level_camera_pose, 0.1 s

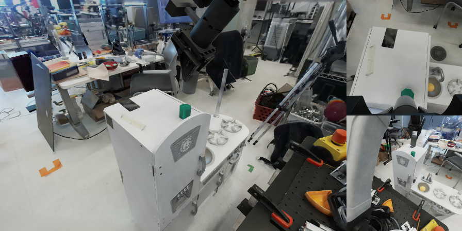R 50 185 467, -49 80 35, 60 1 80, 40. Camera 997, 0 57 82, 100 -1 0
R513546367451580535560501580040

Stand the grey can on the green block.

R512549368453580536561500579000
